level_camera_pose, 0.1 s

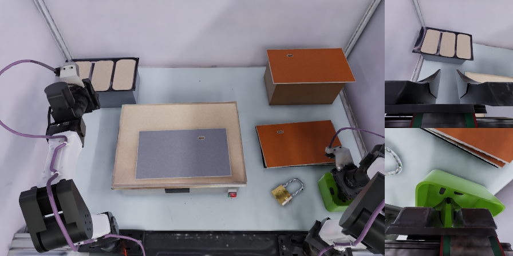R 476 918 323, -9 97 24, 92 -1 40, 11. L -346 717 587, -7 33 94, 99 -10 11, 41. Camera 937, -1 84 54, 100 2 0
R619729331491597524592499540011 L414679397493533594599490511041

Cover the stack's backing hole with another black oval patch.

R618730330489597523592501540000 L410677399483526595598493520040
